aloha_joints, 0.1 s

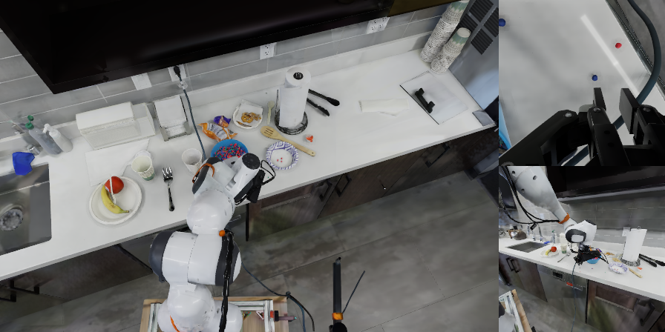R joints -6 6 -7 -135 28 138 -106, 503 -61 62, 7 29 -96, -95 31 3, 20. Camera -52 -147 1360, 47 -1 -88, -1 -100 0
[-0.107, 0.097, -0.115, -2.350, 0.489, 2.400, -1.856, 0.23]

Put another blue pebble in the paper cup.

[-0.114, 0.139, -0.105, -2.333, 0.558, 2.413, -1.978, 0.23]
